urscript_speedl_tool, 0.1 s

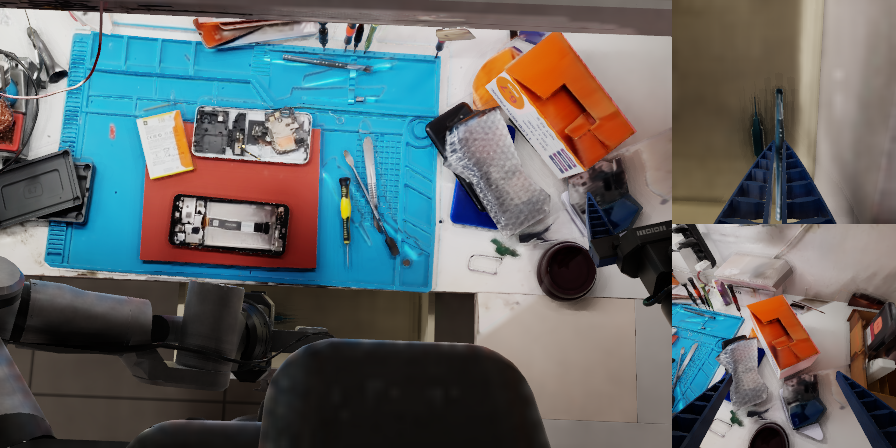R 342 894 186, -17 60 79, 98 -1 21, 101. L -107 1209 34, 18 98 4, -4 5 -100, 7. Camera 1120, 0 99 17, 100 0 0

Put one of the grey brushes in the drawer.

speedl(in_tool([0.000, 0.000, 0.000, 0.00, 0.00, 0.00]), a=5) # right
rq_move(0) # right
speedl(in_tool([0.002, 0.001, -0.008, 0.00, 0.00, 0.00]), a=5) # left
rq_move(200) # left
